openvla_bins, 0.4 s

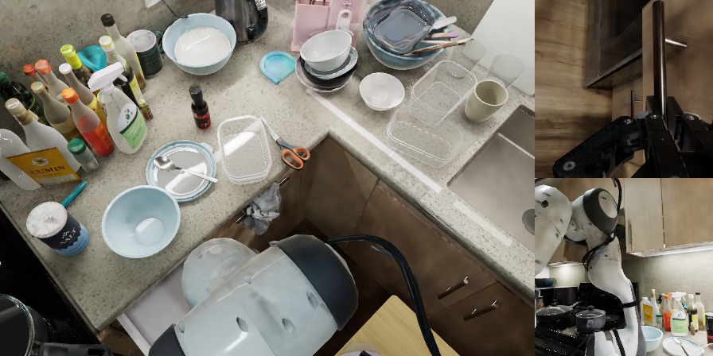R -122 419 1004, -65 44 62, -62 -78 -10, 13. Camera 1000, 0 -47 -88

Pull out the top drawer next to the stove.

128 128 128 128 129 128 1
